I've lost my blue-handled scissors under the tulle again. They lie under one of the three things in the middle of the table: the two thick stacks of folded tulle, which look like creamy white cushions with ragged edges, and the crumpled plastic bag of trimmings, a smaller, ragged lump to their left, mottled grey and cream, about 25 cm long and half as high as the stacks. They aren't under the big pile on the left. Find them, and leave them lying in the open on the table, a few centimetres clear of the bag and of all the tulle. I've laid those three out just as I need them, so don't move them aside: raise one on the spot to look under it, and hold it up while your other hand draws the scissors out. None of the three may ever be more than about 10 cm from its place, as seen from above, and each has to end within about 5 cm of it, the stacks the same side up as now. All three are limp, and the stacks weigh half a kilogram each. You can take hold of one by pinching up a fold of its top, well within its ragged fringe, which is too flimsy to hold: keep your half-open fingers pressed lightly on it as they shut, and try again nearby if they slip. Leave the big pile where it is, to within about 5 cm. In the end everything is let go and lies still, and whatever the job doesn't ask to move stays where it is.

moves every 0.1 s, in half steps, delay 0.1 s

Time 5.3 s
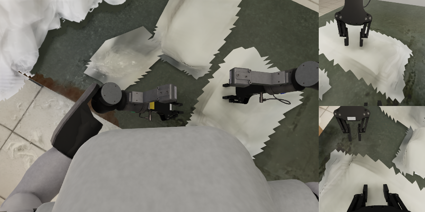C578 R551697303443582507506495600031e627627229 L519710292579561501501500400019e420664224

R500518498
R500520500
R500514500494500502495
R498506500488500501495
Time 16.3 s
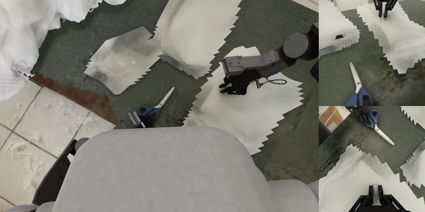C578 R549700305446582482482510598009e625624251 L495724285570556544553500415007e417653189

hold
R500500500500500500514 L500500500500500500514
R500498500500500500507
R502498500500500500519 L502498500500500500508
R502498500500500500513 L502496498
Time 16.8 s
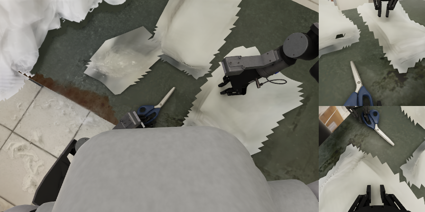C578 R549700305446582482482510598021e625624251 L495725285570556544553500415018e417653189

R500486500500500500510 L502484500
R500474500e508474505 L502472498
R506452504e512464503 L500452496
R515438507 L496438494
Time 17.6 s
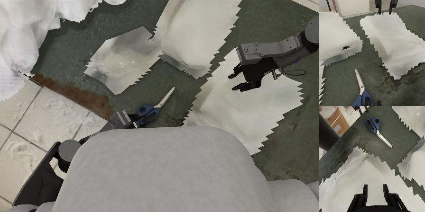C578 R556681307446582481482511598030e628614250 L488705282570556544553500415018e409643183

R521472510 L485474485
R509490507 L497490492
L504498496
L504496498
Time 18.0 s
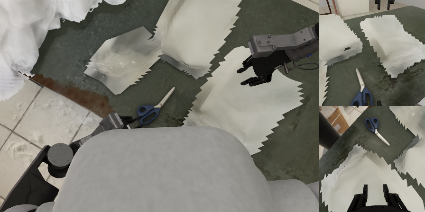C578 R559678308446582482482510598030e629612249 L486702280570557544553500415018e407638181

L504498498
L504498498
L504498498
hold
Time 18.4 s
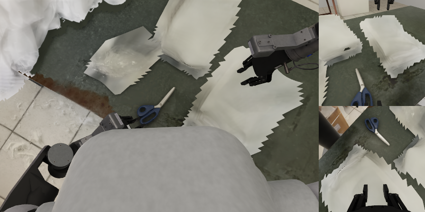C578 R559678308446582482482510598030e629612249 L486702280570557544553500415018e407638181

hold
hold
hold
hold
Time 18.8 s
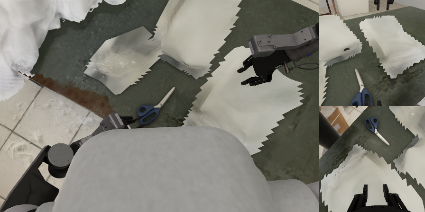C578 R559678308446582482482510598030e629612249 L486702280570556544553500415018e407638181

hold
hold
hold
hold
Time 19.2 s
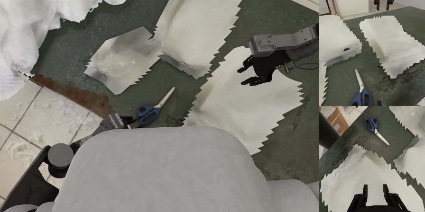C578 R559678308446582482482510598030e629612249 L487702280570556544553500415018e407638181

done
